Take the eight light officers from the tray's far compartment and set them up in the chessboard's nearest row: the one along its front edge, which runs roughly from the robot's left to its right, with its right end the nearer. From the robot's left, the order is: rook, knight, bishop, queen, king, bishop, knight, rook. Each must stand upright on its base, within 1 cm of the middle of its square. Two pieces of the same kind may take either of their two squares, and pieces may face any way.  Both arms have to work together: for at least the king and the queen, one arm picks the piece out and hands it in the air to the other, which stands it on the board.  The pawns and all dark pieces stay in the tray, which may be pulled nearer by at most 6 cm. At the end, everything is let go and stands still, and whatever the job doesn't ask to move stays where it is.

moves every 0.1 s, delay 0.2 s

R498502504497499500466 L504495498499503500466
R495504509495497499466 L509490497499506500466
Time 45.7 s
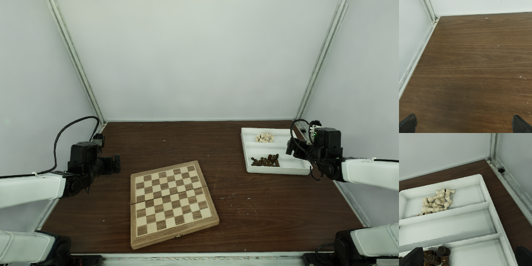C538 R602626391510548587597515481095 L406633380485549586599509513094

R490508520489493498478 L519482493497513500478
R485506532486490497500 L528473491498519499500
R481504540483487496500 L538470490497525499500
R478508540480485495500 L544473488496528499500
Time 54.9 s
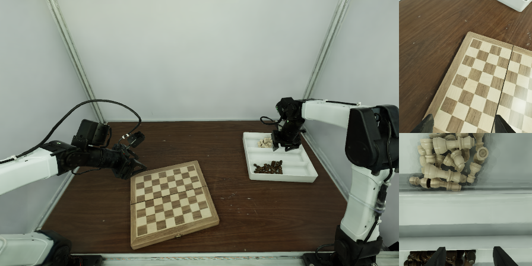C538 R587639401501598520600500494041 L448620362560565546562497422060

R510498535497495502500
R507498532499495503500
R504499529500495503500
R503500525500496503500
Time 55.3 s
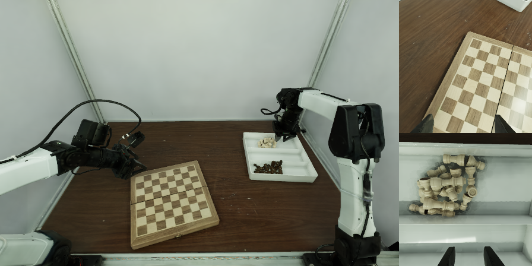C538 R591637413502599516600498496032 L448620362560565546562497422060

R502503522501496503500
R502506520501497503500
R502508518502497503500
R502508520503498503500
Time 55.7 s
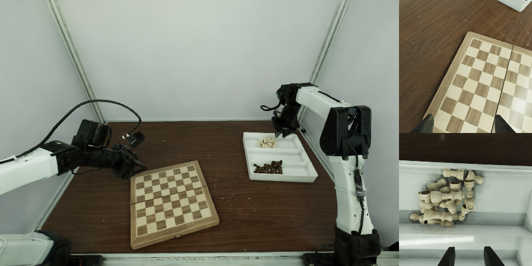C538 R592636417502599514600498499032 L448620362560566546562497422060

R501507520504498503500
R501506520504499503500
R501506519505499503500
R500505517505499503500
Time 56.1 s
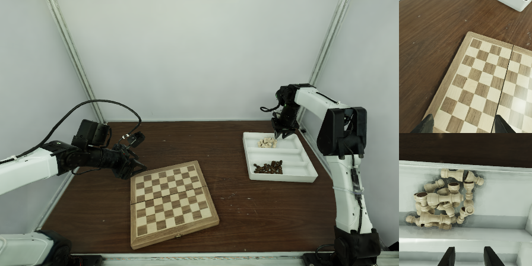C538 R592639418501599511600498500032 L448620362560566546562497422060

R501504516505499503500
R500504516505499503500
R500504516505499503500
R501504517505499503500
R501504517505499503500
R501504516505499503500
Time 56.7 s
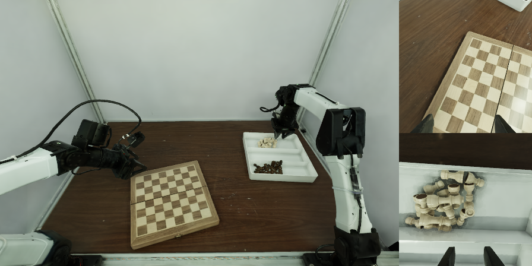C538 R592639419501599511600499501032 L448620362560566546562497422060

R500501514505499502500
R498497510504499501500
R497495506503500501500
R498497503
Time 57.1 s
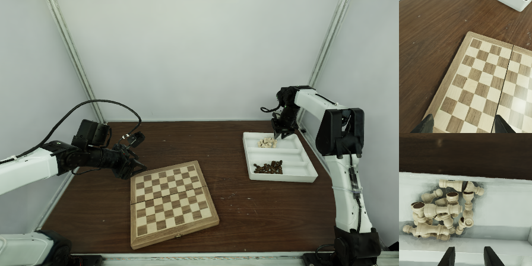C538 R593641422499599513600501501032 L448620362560566546562497422060

hold
R499501498
R500501497
R500501498
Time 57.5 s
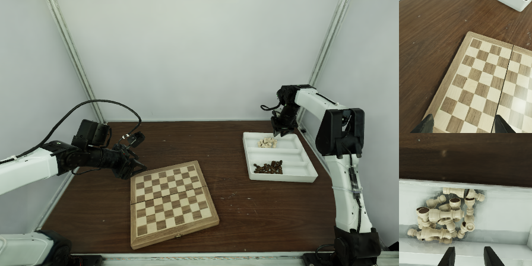C538 R593640423498599516600502501032 L448620362560566546562497422060

R500501498
R500501498
R501501498
R501501498
R501501498
R500501498
R500501498
R500501498
R501501498
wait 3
R500502499
R500504499
R501508500
R501511501
R501512504
R500513506
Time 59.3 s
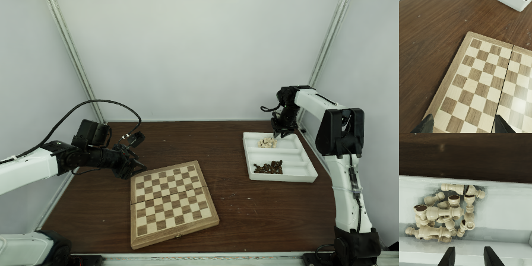C538 R593641422498599514600502501032 L448620362560566546562497422060

R500514508
R500515508
R500511508
R500511507
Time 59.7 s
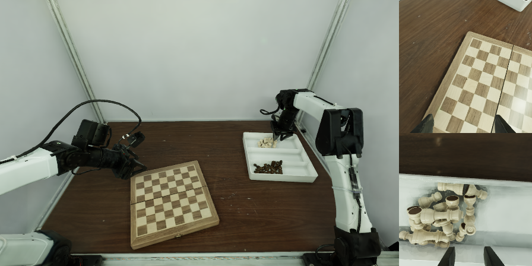C538 R593645422498599513600501501032 L448620362560566546562497422060

R500511507
R500511507
R500513507
R500513507
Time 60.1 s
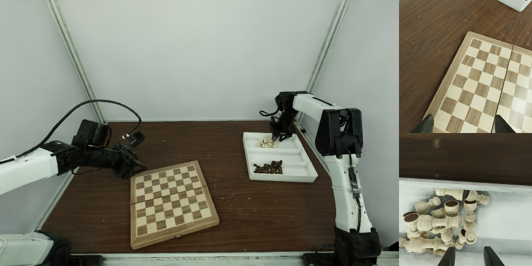C538 R593647423498599514600502501032 L448620362560566546562497422060

R500511505
R500509505
R500507505
R500505505
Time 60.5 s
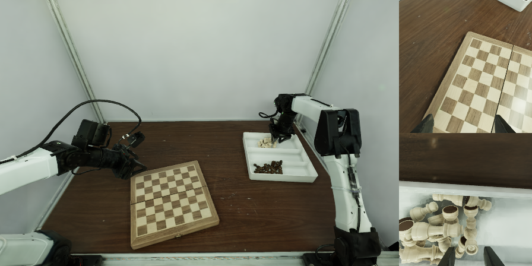C538 R593650423498599514600502501032 L448620362560566546562497422060

R500504504
R500504504
R500504503
R500503503
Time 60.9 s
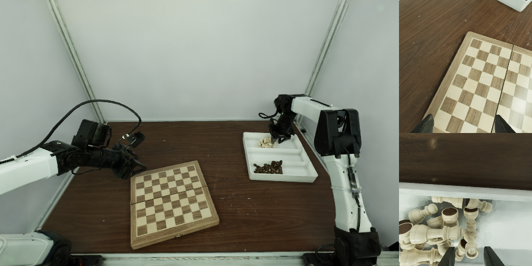C538 R593651424498599514600502501032 L448620362560566546562497422060

R500503503
R500502502
R500501502
hold
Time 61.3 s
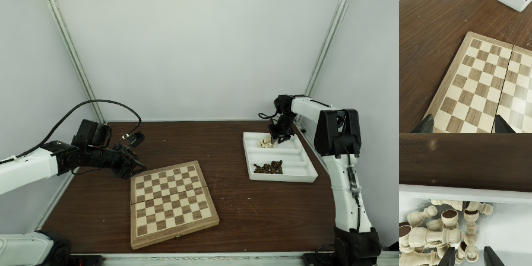C538 R593651424498599515600502501032 L448620362560566546562497422060

hold
hold
hold
R500499500500500500476
R500499500500500500476
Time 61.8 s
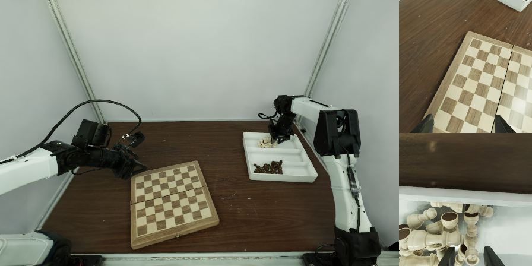C538 R593652424498599515600502501032 L448620362560566546562497422060

R500499500500500500486
hold
hold
hold
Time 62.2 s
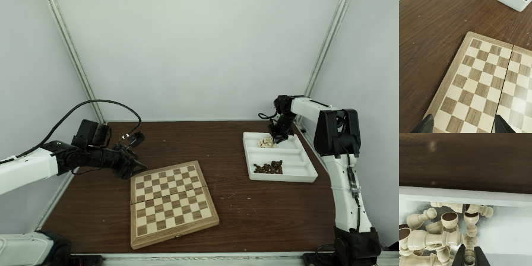C538 R593652424498599515600502501012 L448620362560566546562497422060

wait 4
R500497500
R500495500
R500489499
R500484499
R500475497
R501469495
R501465493
R501462491
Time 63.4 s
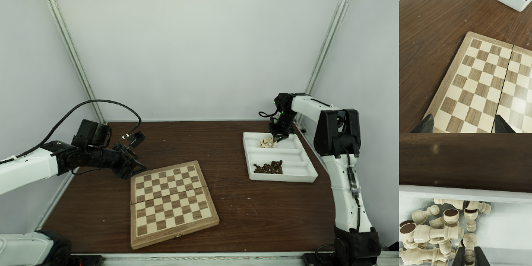C538 R593649424498599515600502501012 L448620362560566546562497422060

R501466492
R501471492
R501475495
R501477497
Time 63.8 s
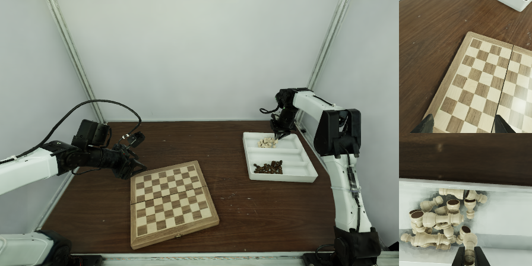C538 R593644423498599513600502501012 L448620362560566546562497422060

R500476499504500500490
R500476500504500500490
R500476501505500500490
R500477501505500500490
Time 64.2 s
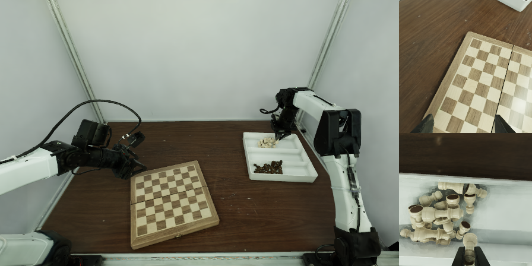C538 R593644421499599511600501501012 L448620362560566546562497422060

R500480501504499500490
R500489501
hold
R500507499
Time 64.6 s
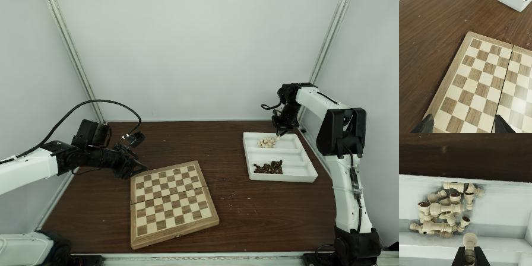C538 R593637422498599516600502501012 L448620362560566546562497422060

R500508499
R500508499
R500508500
R500508500
R500508500
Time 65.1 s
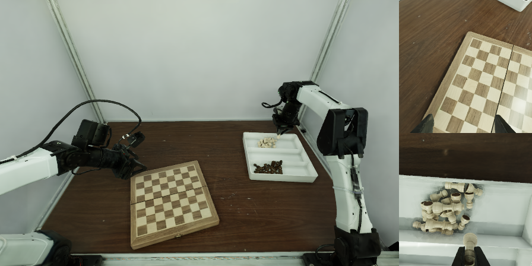C538 R593636422498599516600502501012 L448620362560566546562497422060

R500508500
R500507500
R500507500
R500506500
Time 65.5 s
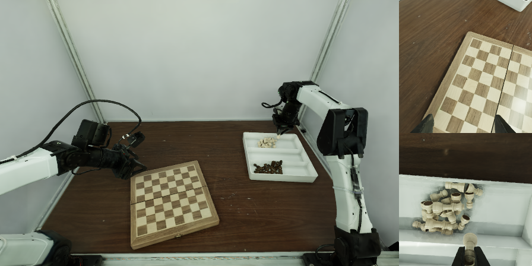C538 R593636422498599516600502502012 L448620362560566546562497422060

R500503500
hold
hold
hold
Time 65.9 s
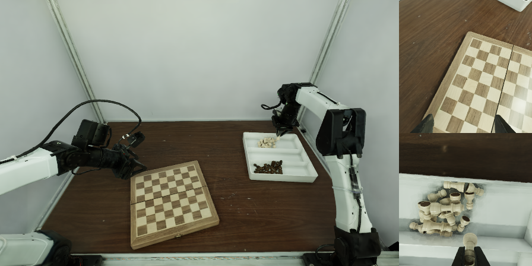C538 R593638422498599515600501502012 L448620362560566546562497422060

R495494496
R490489491
R481484481501502500490
R474479472
R469471471503503501490
R466466474507503501490
R467471475508504500490
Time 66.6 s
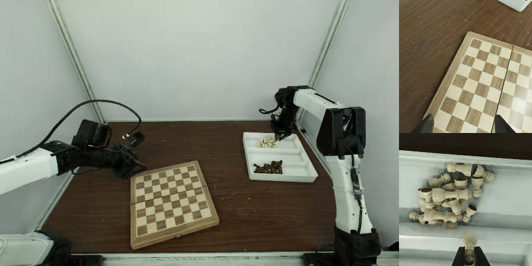C538 R589640415498600508600501502012 L448620362560566546562497422060

R468480471506505500490
R476485479506505500490
R476486480506505500490
R477486479506506500490
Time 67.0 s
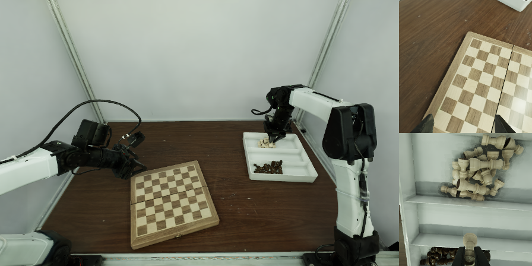C538 R578635406498599510600502503012 L448620362560566546562497422060

R472486473506506500490
R476485478506505500490
R475485478506505500490
R476486478506506500490
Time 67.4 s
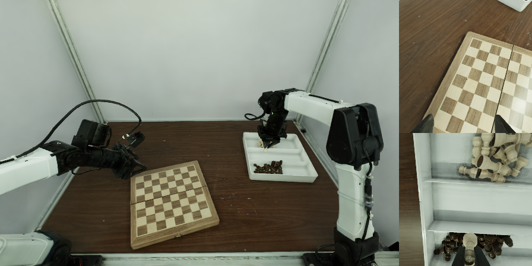C538 R569635398498599510600502501012 L448620362560566546562497422060

R473489472505506500490
R478489477505505500490
R476488476505505501490
R477488476505506501490
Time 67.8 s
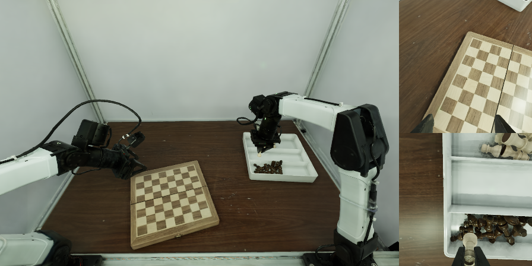C538 R561634390499599511600501500012 L448620362560566546562497422060

R473489471505506500490
R478489476505505500490
R477489476505505500490
R479490475505507500490
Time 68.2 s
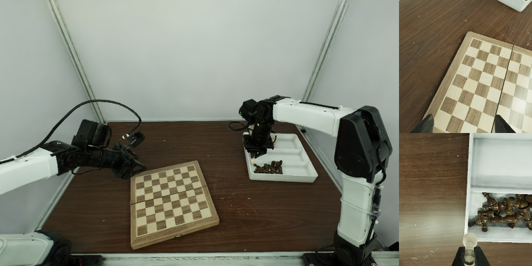C538 R552633381498599511600502499012 L448620362560566546562497422060

R476490471505507500490
R481490476504506500490
R479489475504506501490
R480490475504507501490
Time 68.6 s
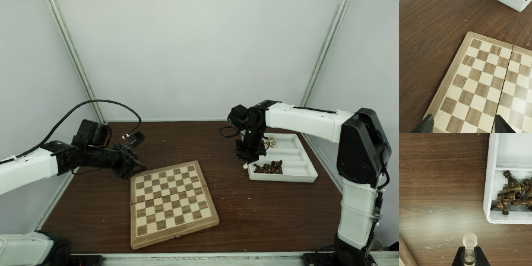C538 R543633373499599512600501498012 L448620362560566546562497422060

R477489470504507500490
R482489474504506500490
R481489472503505500490
R481488474503506500490
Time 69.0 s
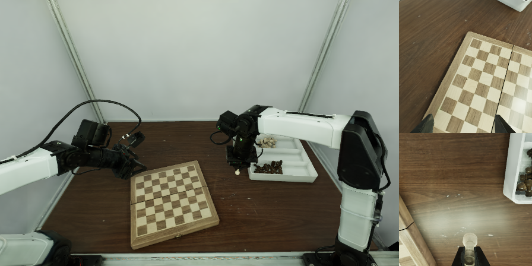C538 R534633365498599513600502497012 L448620362560566546562497422060

R477488472503507500490
R481488478504506500490
R479491476503506500490
R480496476502507498490
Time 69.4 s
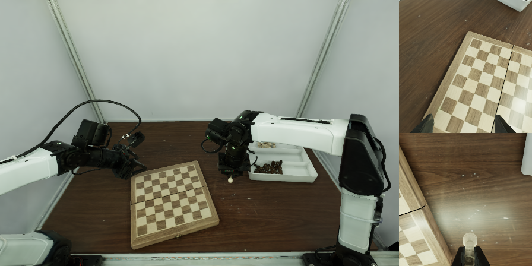C538 R526631356497599514600503496012 L448620362560566546562497422060

R475497472502506498490
R480498477502505498490
R481503477502505497490
R485504481502506497490
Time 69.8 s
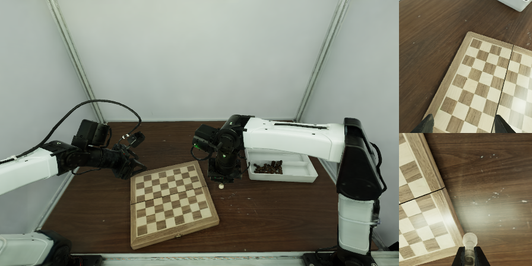C538 R517630348496599514600505495012 L448620362560566546562497422060

R483506482503506497490
R485506482503506498490
R491503488502505498490
R495504493503505498490
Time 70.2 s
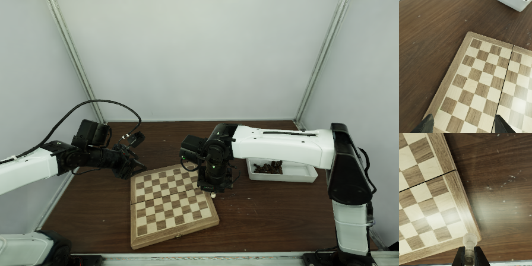C538 R510632341497599514600504493012 L448620362560566546562497422060

R497505497503504498490
R498508497503504498490
R497508496503503499490
R496508497503503499490
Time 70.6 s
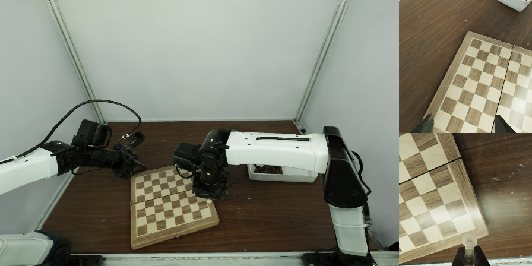C538 R508633337498599514600503491012 L448620362560566546562497422060

R496509497503502499490
R498509498503502498490
R499510499503502498490
R501509501503502498490
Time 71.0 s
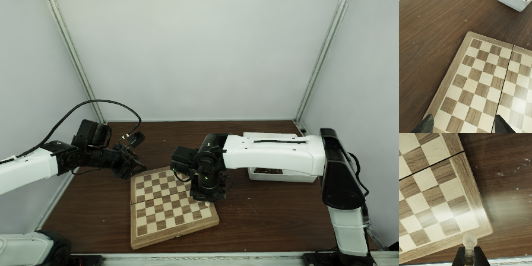C538 R506635336498599514599504490012 L448620362560566546562497422060

R502508502503502498490
R503507502503502498490
R504507501503502498490
R505507501502502497490
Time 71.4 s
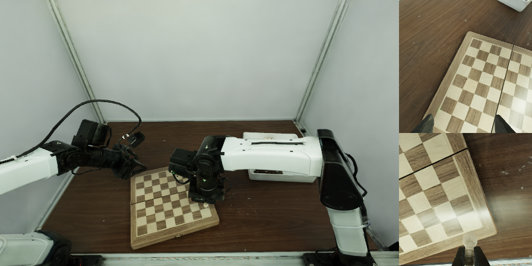C538 R505636335497599514599505490012 L448620362560566546562497422060

R505506501502502497490
R505505501502502497490
R505505501502501498490
R504504500
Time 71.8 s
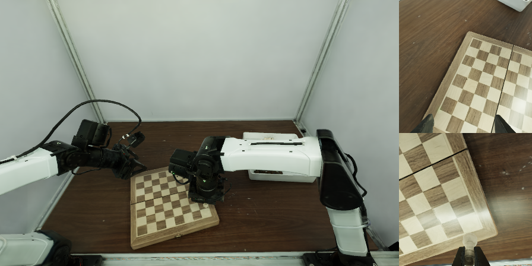C538 R505636336497599515599504489012 L448620362560566546562497422060

R502502500
hold
R498497500
R499498500
